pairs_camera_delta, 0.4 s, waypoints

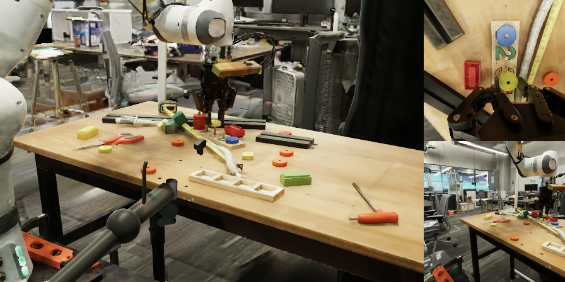R 8 -58 1438, -1 95 30, -83 16 -54, 36. Camera 437, 0 -95 -30

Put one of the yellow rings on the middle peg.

position x=+1 y=+9 z=+4 rotation rx=+0.1 ry=-0.1 rz=-0.3 grip=-24
